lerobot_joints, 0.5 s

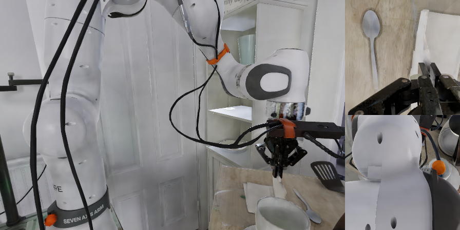R joints -14 10 -9 -127 3 137 -68, 495 -217 100, -3 0 -100, -68 73 2, 8. Camera -7 -447 390, 52 83 -21, 84 -54 -4
{"j1.pos": -14.2, "j2.pos": 10.5, "j3.pos": -9.4, "j4.pos": -127.4, "j5.pos": 3.1, "j6.pos": 137.2, "j7.pos": -67.5, "grip.pos": 9}

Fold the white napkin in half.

{"j1.pos": -11.2, "j2.pos": 2.4, "j3.pos": -8.1, "j4.pos": -144.0, "j5.pos": 1.7, "j6.pos": 147.4, "j7.pos": -62.1, "grip.pos": 0}
